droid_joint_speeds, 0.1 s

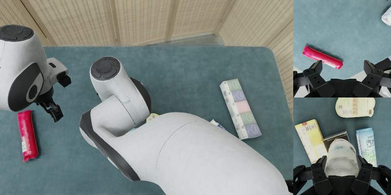R joints 18 12 15 -127 -5 139 81, 458 49 148, 1 0 -100, -100 -2 -1, 60. L joints 0 -6 0 -135 12 116 -12, 428 287 224, -22 18 -96, -64 -77 0, 85. Camera 235 -37 870, 35 -2 -93, 0 -100 2

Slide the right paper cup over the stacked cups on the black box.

[0.00, 0.07, 0.00, -0.02, -0.04, 0.09, 0.03, 0.30, 0.00, 0.00, 0.00, 0.00, 0.00, 0.00, 0.00, 0.00]
